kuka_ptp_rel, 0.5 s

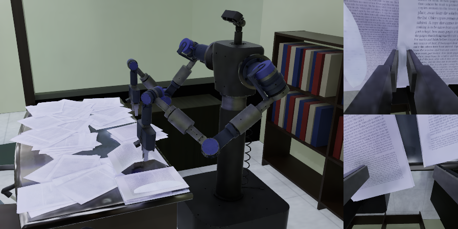R joints 119 -69 -67 -106 12 139 -3, 418 -474 99, 1 0 -100, -3 -100 0, 90. L joints 37 81 -59 -81 -41 115 -57, 543 225 114, 2 -11 -99, 6 -99 12, 11. Camera 934 1678 881, -32 -88 -34, -94 34 0

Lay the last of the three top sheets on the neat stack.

L: PTP_REL {A1 5.23, A2 -6.31, A3 -12.70, A4 -4.76, A5 5.77, A6 8.68, A7 16.50}
L: GRIP(0.0)
